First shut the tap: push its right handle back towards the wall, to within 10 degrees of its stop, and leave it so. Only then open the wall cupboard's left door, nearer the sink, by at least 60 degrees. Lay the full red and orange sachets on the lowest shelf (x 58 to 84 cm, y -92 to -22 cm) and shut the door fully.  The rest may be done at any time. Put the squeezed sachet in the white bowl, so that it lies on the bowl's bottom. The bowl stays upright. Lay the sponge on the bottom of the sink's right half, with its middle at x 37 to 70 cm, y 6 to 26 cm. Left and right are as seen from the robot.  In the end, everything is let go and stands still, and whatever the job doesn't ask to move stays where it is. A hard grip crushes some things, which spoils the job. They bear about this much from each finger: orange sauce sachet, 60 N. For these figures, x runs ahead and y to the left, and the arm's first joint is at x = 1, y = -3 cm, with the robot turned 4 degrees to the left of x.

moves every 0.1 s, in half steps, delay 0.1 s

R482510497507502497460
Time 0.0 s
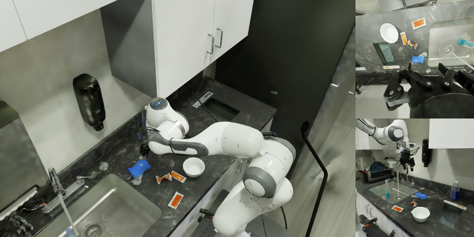C544 R476782489488598515430502429089e578700407

R462522495512504492460
R429542489522506490460
R399558488531508487460
R380570487534508492460
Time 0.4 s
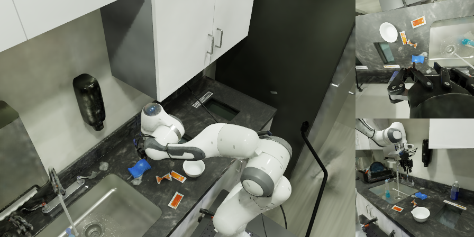C544 R471785487492597521429509430060e574699408

R372574489536508494460
R370574491532506502460
R369572493529506507466
R370570491526502513477
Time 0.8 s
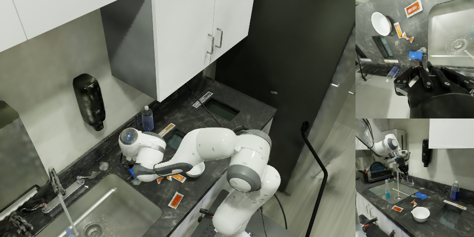C544 R454797482496592538428524435019e561698413

R372570491523502516487
R372572487518500522500
R372572487516498525500
R372574487511494528500
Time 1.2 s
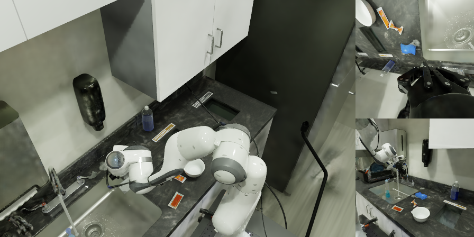C544 R437807478490586550427527438000e547700421

R372576487509494530500
R372578489504492533500
R372578491502490533500
R376578502498488534500
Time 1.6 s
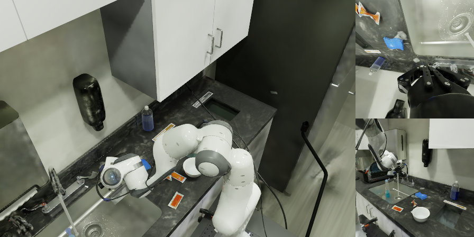C544 R420818476475580554426520436000e535705431

R380578513496488534500
R388572535495486530500
R395566550493484527500
R415550566494484521500
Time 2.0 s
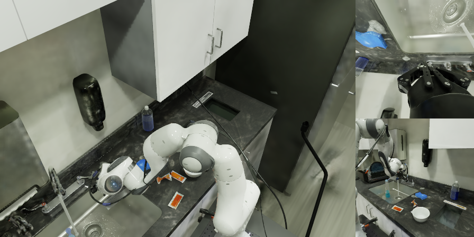C544 R406829478460576552428509431000e523712439

R432538573495484517500
R451522579496482511500
R467510581496482509500
R473500582499480508500
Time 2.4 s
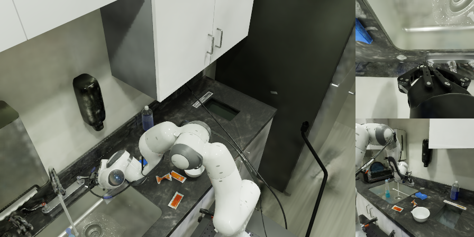C544 R398836488451573547433503426000e517720447

R475496585501476504500
R464496587503474505500
R453496591505474505500
R442496585505472505500
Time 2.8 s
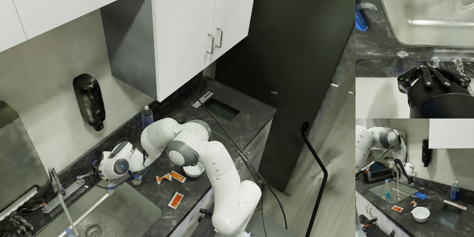C544 R395836498445573541441500419000e516725454

R433496577505472505500
R438496564503476505500
R444496551501480504500
R459496537501486504500
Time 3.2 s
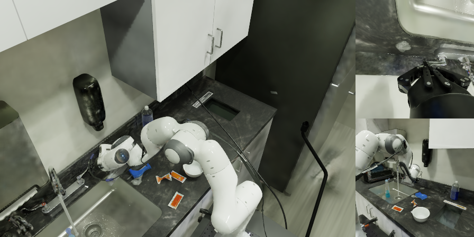C544 R389836506440572534451501413000e514732460

R471494525501490504500
R479492516501494504500
R484490511
R486490510
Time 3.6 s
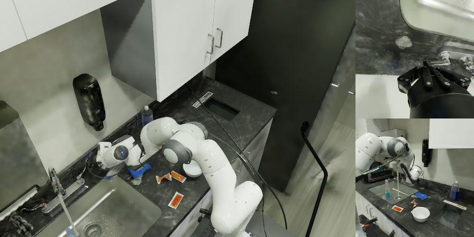C544 R386837509438572532455501411000e513735463

R486490510
R486490510
R491492506
R493494503
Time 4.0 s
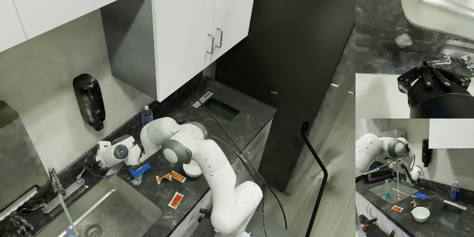C544 R385836510437571532455501410000e512736463

hold
hold
R501500496
R501502496
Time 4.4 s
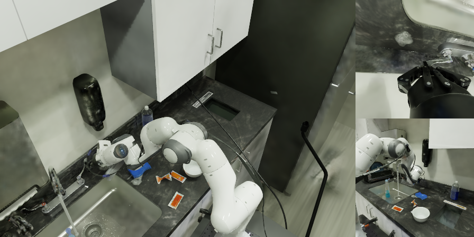C544 R384835511437571532456500410000e512736464

R501502496
R501502496
R501502496
R501502496
R501502496
R501502496
R520496489499506496540
R540492483497510493540
R582486472496526487540
R626476466495540481540
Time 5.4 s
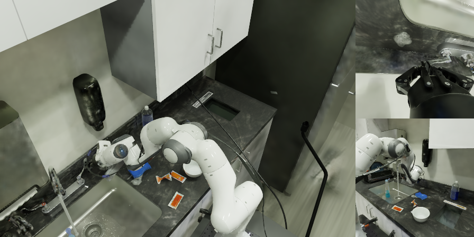C544 R384835509437571531455499411018e513735463

R664468471494560477540
R690462473494572475540
R696462483492582478540
R695468488487584479537
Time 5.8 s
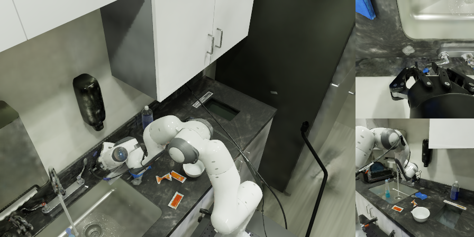C544 R398833506451577540434498425057e519724455

R686476497483586483527
R672482503480584486517
R657490506475582489507
R645496510473582491500
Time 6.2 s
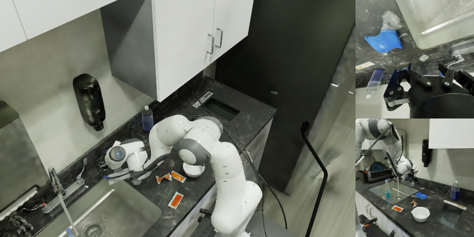C544 R418830506474585546410497456089e527713447

R632502514470580495500
R621506516468578496500
R611512516466578498500
R605516515464576500500
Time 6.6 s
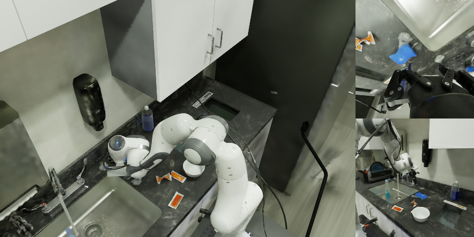C544 R433830508491592537400493494089e531710445

R597520515464576500500
R589520516461576501500
R576522516463572501500
R566524516463570501500
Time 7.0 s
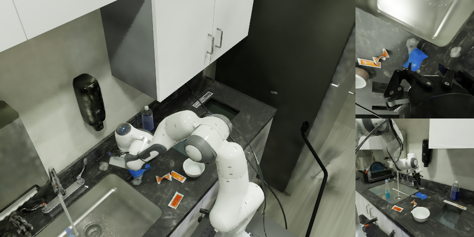C544 R444834512498598519405493531089e533710447

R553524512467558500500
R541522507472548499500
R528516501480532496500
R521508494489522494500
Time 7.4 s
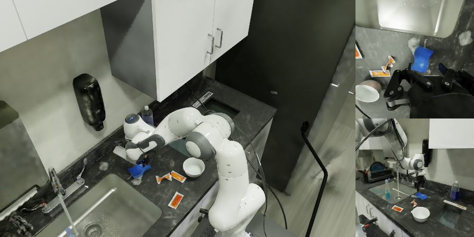C544 R451837515498600504417496555089e534711451

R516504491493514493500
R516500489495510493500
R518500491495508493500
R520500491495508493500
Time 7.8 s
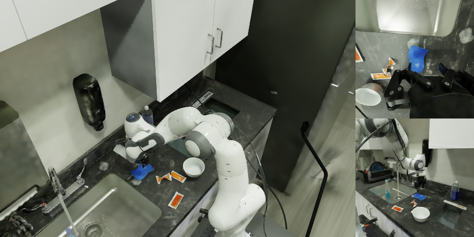C544 R451838515498600502419497558089e534712452

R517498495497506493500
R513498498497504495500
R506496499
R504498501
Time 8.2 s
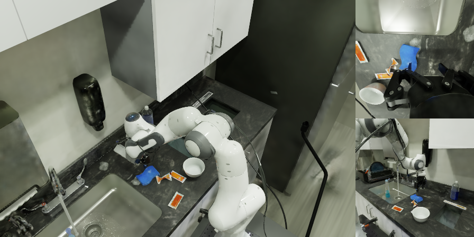C544 R453838514501600500421500561089e534712452

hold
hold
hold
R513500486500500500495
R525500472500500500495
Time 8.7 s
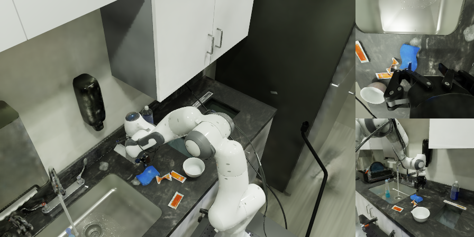C544 R453838514501600500421501561088e534712452

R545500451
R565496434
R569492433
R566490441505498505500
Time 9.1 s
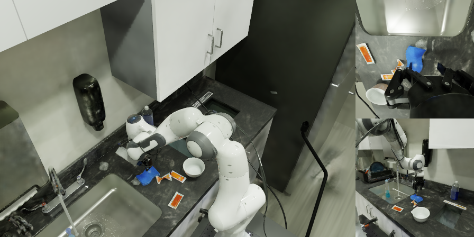C544 R457839508503600497421504562084e536710449

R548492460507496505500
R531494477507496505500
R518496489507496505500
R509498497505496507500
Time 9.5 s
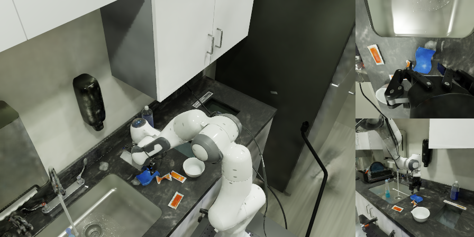C544 R463838502503600498421504562084e540706444

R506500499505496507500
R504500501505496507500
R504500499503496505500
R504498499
